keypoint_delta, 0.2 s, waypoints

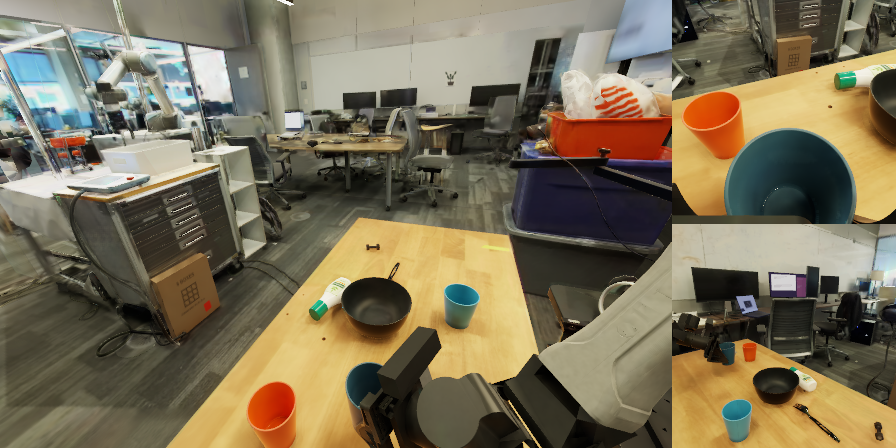R 34 444 246, -66 41 63, 70 3 72, 61. Camera 519, -3 43 90, 100 6 0

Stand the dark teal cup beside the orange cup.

R475511476509507506500503496
